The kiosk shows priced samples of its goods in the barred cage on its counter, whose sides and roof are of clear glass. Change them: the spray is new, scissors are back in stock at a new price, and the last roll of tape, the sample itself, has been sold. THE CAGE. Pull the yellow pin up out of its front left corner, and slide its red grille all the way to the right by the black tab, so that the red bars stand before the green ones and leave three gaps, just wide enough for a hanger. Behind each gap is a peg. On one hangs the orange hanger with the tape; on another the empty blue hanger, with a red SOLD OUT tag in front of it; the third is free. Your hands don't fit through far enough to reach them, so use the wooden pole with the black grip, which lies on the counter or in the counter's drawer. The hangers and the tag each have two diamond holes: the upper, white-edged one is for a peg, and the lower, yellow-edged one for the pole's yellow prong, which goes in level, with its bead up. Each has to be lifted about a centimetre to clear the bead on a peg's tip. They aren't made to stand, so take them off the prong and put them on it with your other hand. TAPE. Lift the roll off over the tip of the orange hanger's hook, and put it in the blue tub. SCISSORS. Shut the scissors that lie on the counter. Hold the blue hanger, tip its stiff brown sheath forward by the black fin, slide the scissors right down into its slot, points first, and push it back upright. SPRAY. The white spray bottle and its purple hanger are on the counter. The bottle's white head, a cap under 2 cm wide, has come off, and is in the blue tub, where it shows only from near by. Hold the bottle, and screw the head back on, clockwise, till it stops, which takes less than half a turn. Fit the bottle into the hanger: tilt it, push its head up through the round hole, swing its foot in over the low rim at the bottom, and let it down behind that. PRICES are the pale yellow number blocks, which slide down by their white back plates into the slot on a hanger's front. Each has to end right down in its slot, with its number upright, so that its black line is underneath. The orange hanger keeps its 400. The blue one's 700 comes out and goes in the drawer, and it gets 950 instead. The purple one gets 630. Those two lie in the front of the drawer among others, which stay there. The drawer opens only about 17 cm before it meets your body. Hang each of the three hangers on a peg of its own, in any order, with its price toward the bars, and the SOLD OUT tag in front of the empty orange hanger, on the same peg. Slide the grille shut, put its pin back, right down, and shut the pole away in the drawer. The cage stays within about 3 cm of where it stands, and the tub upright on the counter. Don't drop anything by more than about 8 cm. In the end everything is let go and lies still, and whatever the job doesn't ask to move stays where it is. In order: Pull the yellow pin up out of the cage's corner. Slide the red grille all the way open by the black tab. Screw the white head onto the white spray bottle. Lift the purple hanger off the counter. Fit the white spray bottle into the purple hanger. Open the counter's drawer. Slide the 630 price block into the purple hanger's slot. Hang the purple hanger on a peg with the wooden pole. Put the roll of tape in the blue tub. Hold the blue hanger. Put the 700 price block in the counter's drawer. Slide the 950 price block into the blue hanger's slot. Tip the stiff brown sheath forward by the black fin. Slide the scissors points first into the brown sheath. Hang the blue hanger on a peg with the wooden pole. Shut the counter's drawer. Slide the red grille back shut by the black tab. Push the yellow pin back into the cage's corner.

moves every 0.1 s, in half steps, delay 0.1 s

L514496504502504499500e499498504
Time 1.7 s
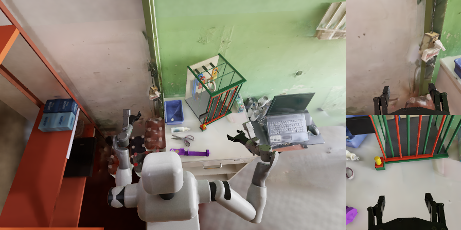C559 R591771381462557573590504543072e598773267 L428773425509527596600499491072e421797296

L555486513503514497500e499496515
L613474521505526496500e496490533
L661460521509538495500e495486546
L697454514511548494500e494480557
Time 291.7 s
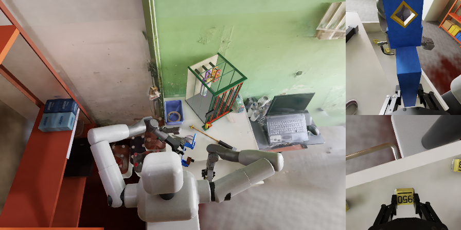C559 R553829321494594467402500518029e612718316 L515777349577542451464465414030e407707343

L489508498480498509490e497522505
L488510496478498510490e496526506
L495502497487498504490
L493502498487498504490
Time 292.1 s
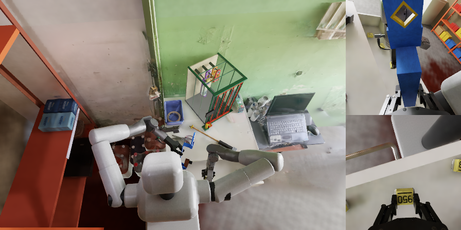C559 R553829321494594467402500518029e612718316 L512779348575540447468451419030e407710344

L490502497481498506490
L494506500487498504490
L498504501e496512501
hold
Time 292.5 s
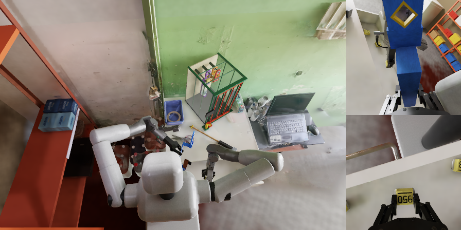C559 R553829321494594467402500518029e612718316 L511779347574537444471443423030e407711344

hold
hold
hold
R492500503501502504490e504504492
R478500510505504515490e511510477
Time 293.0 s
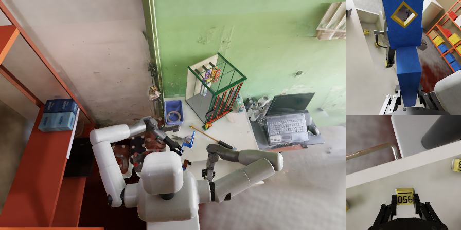C559 R552828321493594467402499518029e613718314 L511779347574537444471443423030e407712344

R461498522510508528490e520520453
R450490534513512540490e527528430
R449480543518516547490e529534410
R457468546521520550490e524536390
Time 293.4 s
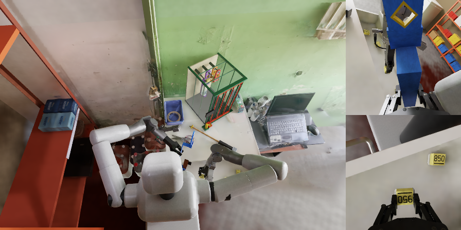C559 R543827327470592475406475522029e616722304 L511779347574537444471443423030e407712344

R473454545523522549490e517536376
R498446537522524547490e505530365
R520440527522524541490e490526360
R537438517520524535490e478520362
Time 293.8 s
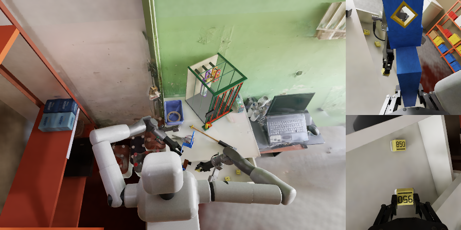C559 R539815335434575499428437527029e618729276 L511779347574537444471443423030e407712344

R549440500517524530490e466512370
R557448487512524523490e458504381
R556456477510520518490e455500397
R550464474506518513490e457496417
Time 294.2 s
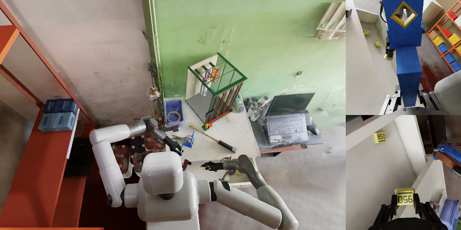C559 R548803333422560517445421528029e612731254 L511779347574537444471443423030e407712344

R539474478503514509490e465494440
R526486485501508504490e477496463
R513496494e490498484
R506500498
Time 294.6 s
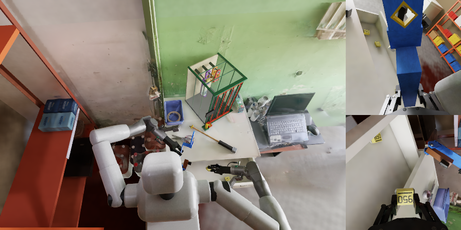C559 R553799330420556523451418530029e607730244 L511779347574537444471443423030e407712344

hold
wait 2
R500498506502500499490e499502498
R494490525511498501490e504510507
R486474553525496504490e510520518
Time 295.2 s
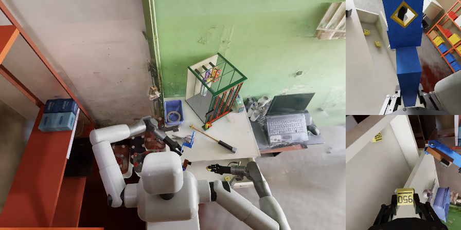C559 R553798332420556524451418528029e607732245 L511779347574537444471443423030e407712344

R481458574535490505490e517530530
R475440587546486505490e520534542
R466422592553482505490e521536550
R461410583557476506490e524534557
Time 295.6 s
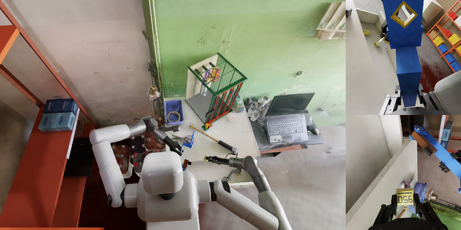C559 R548787348416544531453412497029e610737252 L511779347574537444471443423030e407712344

R457400574561472505490e523528562
R457398555560468503490e522520564
R457400536557466500490e519514563
R462410519552466497490e516508560
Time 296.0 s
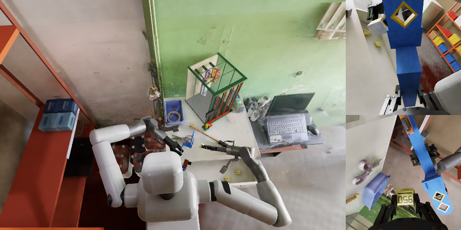C559 R539767359408529526461422451029e614741264 L511779347574537444471443423030e407712344

R468424505546466497490e514502554
R476440498537470496490e511498545
R485458494528478495490e507496533
R492476496518486496490e505498520
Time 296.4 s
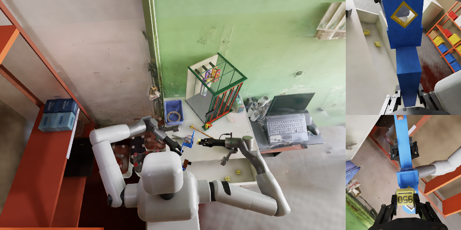C559 R534755359404526514473440425029e616742272 L511779347574537444471443423030e407712344

R497490499506494498490e501500510
hold
hold
hold
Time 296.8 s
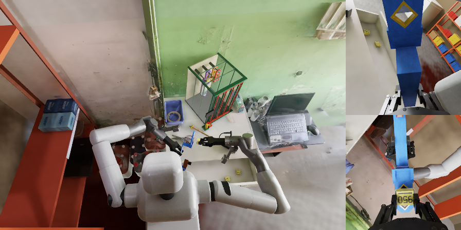C559 R534753359404527512474442423029e617742274 L511779347574537444471443423030e407712344

hold
R491502503
R482506504502502499490
R480506503
R479504501
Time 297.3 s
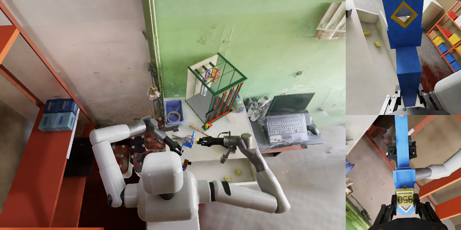C559 R531754359405527513473442423029e617741275 L511779347574537444471443423030e407712344

R487502500
R487502500499500498490
R486504503
R489502499
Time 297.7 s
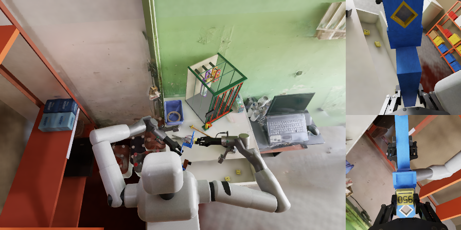C559 R529755360405528513473442423029e617741276 L511779347574537444471443423030e407712344

R494502500
R492502501
R493506498
R496508493
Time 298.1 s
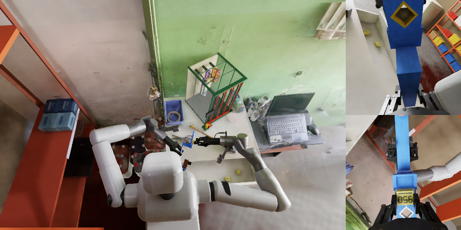C559 R528756360405528513473442423029e617740276 L511779347574537444471443423030e407712344

R497506492
R497506492
R498508494
R498508494
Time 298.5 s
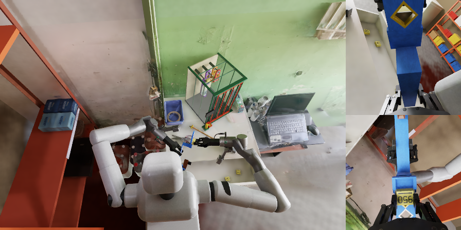C559 R527757359405528513473442423029e617741276 L511779348574537444471443423030e407712344

R498508494
R498508494
R498508494
R498508494
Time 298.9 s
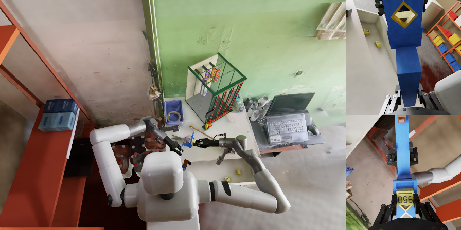C559 R527758358405528513473442423029e617741275 L511779348574537444471443423030e407712344

R498508494
R498508494
R498506494
R498506494
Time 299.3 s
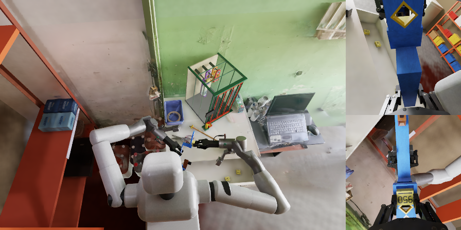C559 R527759357405528513473442423029e617742274 L511779347574537444471443423030e407712344

R498506494
R498508494
R498506494
R499504496
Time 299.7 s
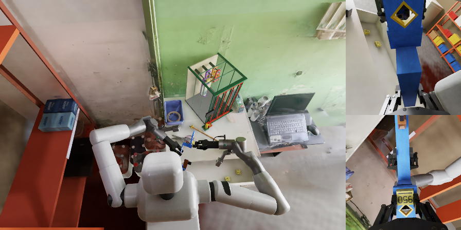C559 R526760357405528513473442423029e617742273 L511779347574537444471443423030e407712344

hold
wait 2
R499502498500500500514
R499502498500500500514
R499502498499500498512
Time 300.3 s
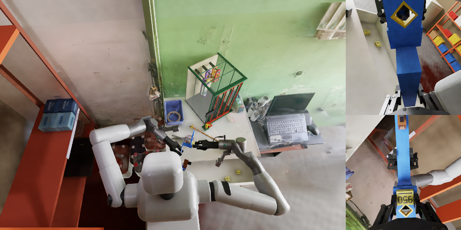C559 R526761356405528513473443423035e616743273 L511779347574537444471443423030e407712344

hold
hold
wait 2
R508498499
R515498495
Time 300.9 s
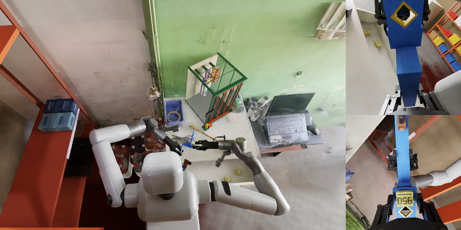C559 R526761356405528513472442423041e616743272 L511779347574537444471443423030e407712344

R518500496
R516500497
R514500497
R513500496
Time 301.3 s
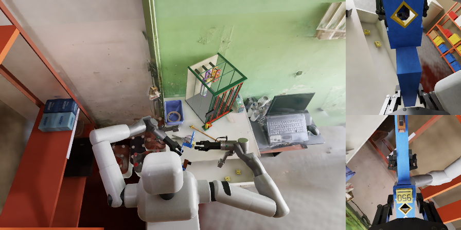C559 R529761355405528513472443423041e616744270 L511779347574537444471443423030e407712344

R508502497
R508500499
R510500499
R510500499
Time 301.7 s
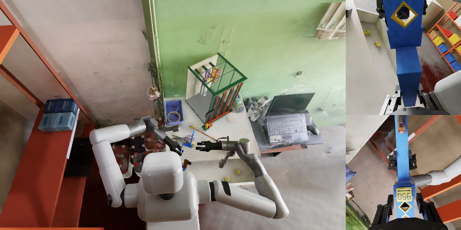C559 R531761354405528513472443423041e615744269 L511779347574537444471443423030e407712344

R509500497
R509500497
R508502499
R508502499
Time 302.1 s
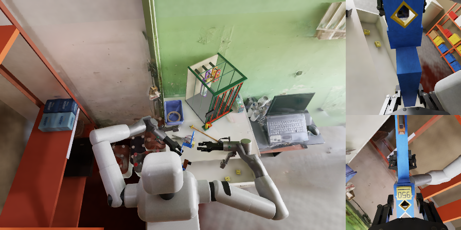C559 R533761354405528513472442423041e615745268 L511779347574537444471443423030e407712344

R509500497
R509500497
R510500499
R510500499
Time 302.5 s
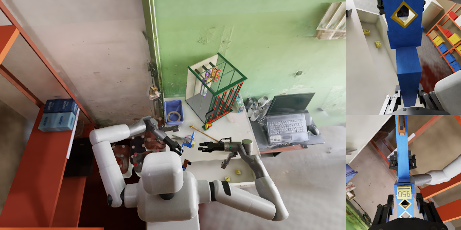C559 R534761353405528513472443423042e614745267 L511779347574537444471443423030e407712344

R508500497
R504500499
hold
hold
